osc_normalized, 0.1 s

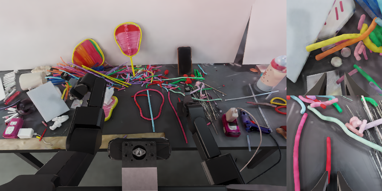R 522 -200 16, 70 5 -71, 8 -100 0, 12. L 582 356 58, 22 66 -72, 95 -31 0, 24. Camera -21 -14 745, 65 2 -76, -1 -100 -3

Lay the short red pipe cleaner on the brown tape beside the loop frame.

[0.000, -0.002, 0.002, 0.000, 0.000, 0.000, 0.76, 0.000, 0.000, 0.000, 0.000, 0.000, 0.000, 0.50]
